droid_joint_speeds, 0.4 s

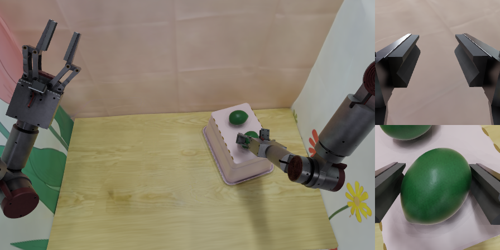R joints 5 77 114 112 20 -64 -5, 477 -235 169, 69 2 -73, -17 -97 -19, 60. L joints 159 -83 76 115 36 -127 54, 491 238 647, 59 -51 63, -21 -84 -49, 36. Camera 13 43 993, 55 -6 -83, -11 -99 0

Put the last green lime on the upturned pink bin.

[0.01, 0.01, 0.01, -0.02, 0.03, 0.00, 0.02, 0.08, 0.00, 0.00, 0.00, 0.00, 0.00, 0.00, 0.00, 0.55]
